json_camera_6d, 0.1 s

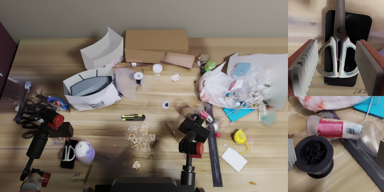R 309 143 1276, 48 -28 83, 81 51 -29, 70. L -438 233 1281, 0 54 84, 100 -3 1, 33. Camera 1328, -1 -48 -88
{"right": {"position": [0.309, 0.143, 1.276], "rotation": [0.344, -0.812, -0.471, 0.807, 0.512, -0.295], "gripper": 0.070}, "left": {"position": [-0.438, 0.233, 1.281], "rotation": [-0.029, -0.840, 0.542, 1.000, -0.025, 0.014], "gripper": 0.033}}

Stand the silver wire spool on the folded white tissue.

{"right": {"position": [0.262, 0.144, 1.304], "rotation": [0.395, -0.742, -0.541, 0.693, 0.627, -0.354], "gripper": 0.070}, "left": {"position": [-0.438, 0.233, 1.281], "rotation": [-0.029, -0.840, 0.542, 1.000, -0.025, 0.014], "gripper": 0.034}}
